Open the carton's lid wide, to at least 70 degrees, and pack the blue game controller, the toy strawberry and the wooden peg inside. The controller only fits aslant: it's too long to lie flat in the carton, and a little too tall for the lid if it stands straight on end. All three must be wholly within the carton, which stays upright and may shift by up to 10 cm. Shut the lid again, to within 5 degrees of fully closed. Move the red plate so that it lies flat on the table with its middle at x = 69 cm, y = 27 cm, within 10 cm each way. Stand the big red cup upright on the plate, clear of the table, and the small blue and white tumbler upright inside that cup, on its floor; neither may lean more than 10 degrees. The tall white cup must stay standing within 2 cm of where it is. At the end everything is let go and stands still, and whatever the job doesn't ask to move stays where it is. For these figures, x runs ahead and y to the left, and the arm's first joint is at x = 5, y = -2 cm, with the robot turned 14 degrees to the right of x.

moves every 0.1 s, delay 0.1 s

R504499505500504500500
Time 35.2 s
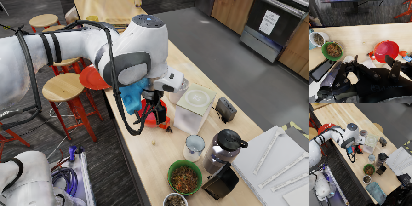C549 R499628350503600504460497592088e396557283

R507497510500508501500
R514495519499515501500
R520491527499520502500
R528489535499526502494
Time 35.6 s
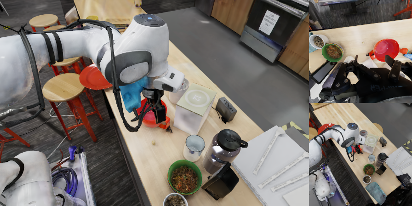C549 R500628353503600504468497595088e398556284

R533488538499529503494
R536488540499532504485
R537488540498533505489
R539488542498533506477
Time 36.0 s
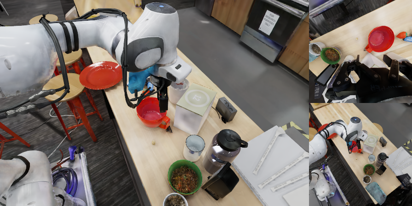C549 R507626363503600504496496600075e408555291

R542488544498533506485
R544488544498533505471
R545489544498532505481
R541490539499529504474
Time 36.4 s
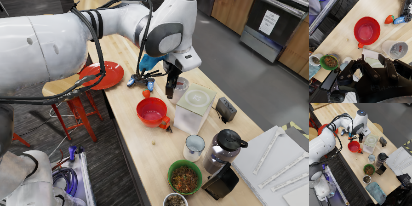C549 R517624376499600504529496596048e423557299

R537491535499525504483
R528492526498519503460
R521492520498514503466
R513493513498509502475
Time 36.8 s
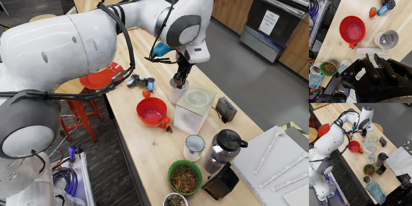C549 R527623385497600505551497586021e436561306

R507493507498505501484
R504494503498503500493
R502494502
R501494501
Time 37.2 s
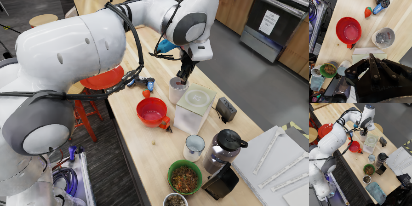C549 R529623387496600505556498583000e440563308

R500495501
R501496501
R501498501
hold
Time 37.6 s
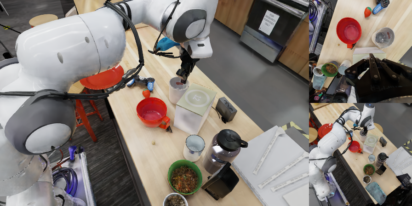C549 R529621388496600504556499583000e440563308

hold
hold
hold
hold
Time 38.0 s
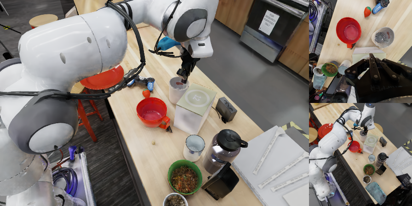C549 R529622388496600503557499582000e441563309

hold
R499512500
R499525502500498500500
R499535503
R500539504
R500537503501497499500
R500531502501497498500
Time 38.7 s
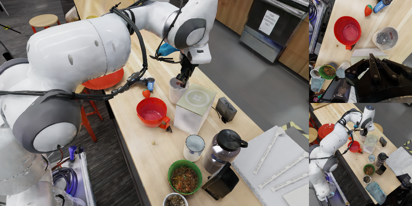C549 R529631389494600502556501583000e442564310

R500524500501497498500
R500519499502497498500
R500516498502497498500
R500513498502497498500
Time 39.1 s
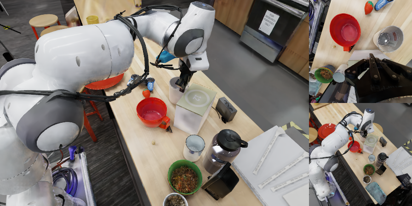C549 R529636390494600502556502583000e442564310

R502512497502497498500
R503512496502497498500
R505510495502497498500
R506508494502497498500
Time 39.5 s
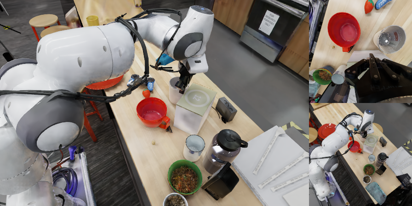C549 R529639390494600502556501583000e442564310

R506506494502497498500
R505505494501497498500
R504504495501498498500
R504504495502498498500
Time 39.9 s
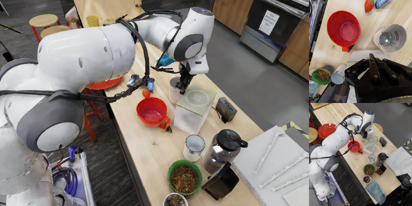C549 R530639389495600502555501583000e443564310

R503504495
R500502495
R498500496
R497497497
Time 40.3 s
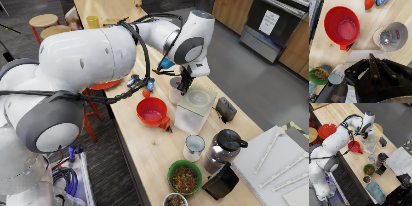C549 R531641389496600503554500584000e442564310

R497496498
R498497499
R498498500
hold
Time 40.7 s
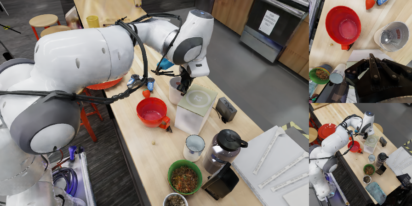C549 R531640388497600503554499584000e441563309

R499501502
R500501503
R500501502
R500501502
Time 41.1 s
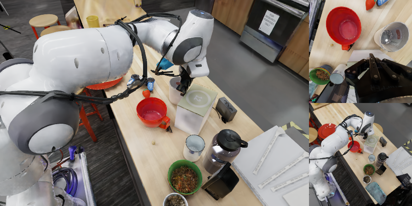C549 R531640388496600504554499584000e441563309

R501501502
R501501502
R501501502
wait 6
R502498501
R503495500
R503494500
R503495500
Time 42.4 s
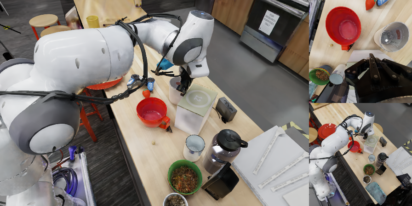C549 R531641388496600504554499584000e441563309

R503495500
R502496499
R502497499
R502497499
R502497499
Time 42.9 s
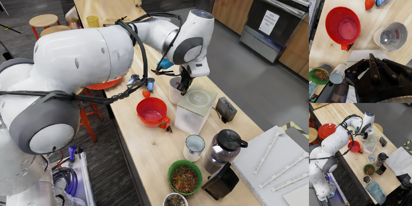C549 R531640388497600504554498584000e441563309

R501498499
R500499498
hold
hold
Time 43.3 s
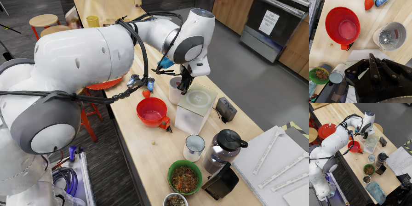C549 R531639388496600504554498584000e442564309

hold
hold
R500498498
R501496498
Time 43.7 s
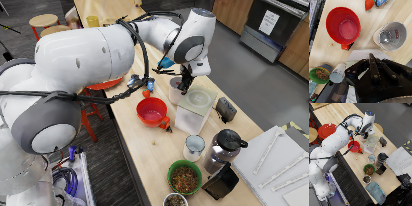C549 R531639388496600504554499584000e442564309

R501493498
R501490499
R501488499
R501486500
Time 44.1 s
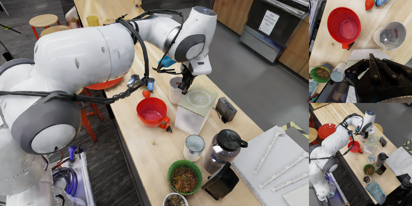C549 R532637387496600504554499584000e442564309

R501486500
R502486499
R501490499
R501494500
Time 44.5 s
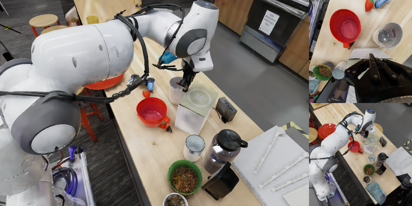C549 R532633387496600504554499584000e442564309

R500498500
hold
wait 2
R499502501496500494500
R497504502492500488500
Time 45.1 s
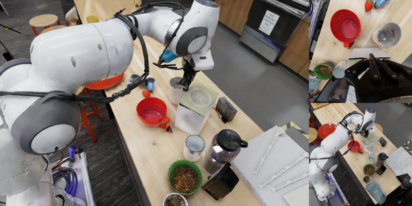C549 R532632387496600503554499584000e441564309

R497507503488500482500
R495509504487501478500
R495508502487501475500
R496505497487502474500
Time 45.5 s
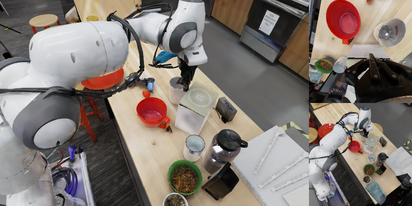C549 R533635388513599490552502585000e439563311

R500501492489502477500
R503498489492501481500
R505492489496501487500
R505487490499501491500
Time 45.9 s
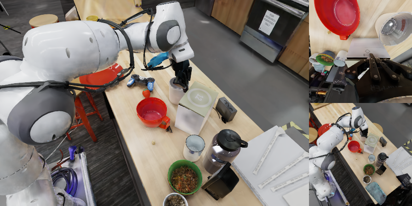C549 R535635387530593479553503585000e436562311

R504480491500501494500
R504475492501501495500
R508468490501501496500
R511463488
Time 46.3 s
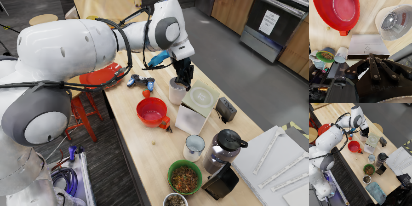C549 R537631386532592479553501585000e435562310

R517460482501500499500
R521460478
R525465474501499501500
R526470473502499502500
